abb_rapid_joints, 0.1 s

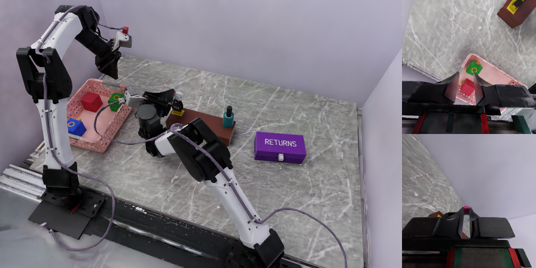R joints 61 143 92 59 49 -73, 420 137 149, 97 20 11, -1 -42 91, 14. L joints 15 126 126 -80 31 70, 449 368 161, 29 -46 -84, -85 -53 0, 39. Camera -211 -204 799, 59 21 -78, 33 -95 -1
T_ROB_R: MoveAbsJ [60.7,142.6,92.2,59.1,48.8,-72.8], vmax, fine, tool0;
T_ROB_R: g_MoveTo 13.7;
T_ROB_L: MoveAbsJ [15.4,125.9,126.1,-80.2,30.8,70.0], vmax, fine, tool0;
T_ROB_L: g_MoveTo 38.9;

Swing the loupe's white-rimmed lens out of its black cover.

T_ROB_R: MoveAbsJ [61.3,143.8,94.7,50.5,48.0,-84.9], vmax, fine, tool0;
T_ROB_R: g_MoveTo 0.0;
T_ROB_L: g_MoveTo 39.8;
